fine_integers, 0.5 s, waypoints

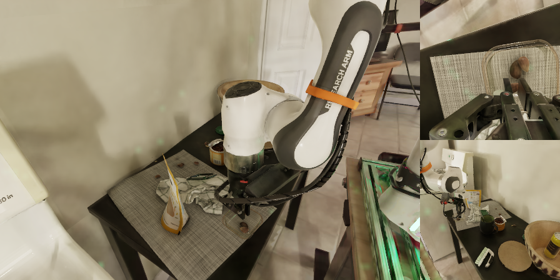R 394 170 47, -4 -1 -100, 47 88 -2, 15. Camera 282 573 542, 38 -76 -54, -91 -42 -4
39447,16982,4693,-7538,-30135,234,1483

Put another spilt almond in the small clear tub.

41096,17933,3633,-7342,-30480,73,2983
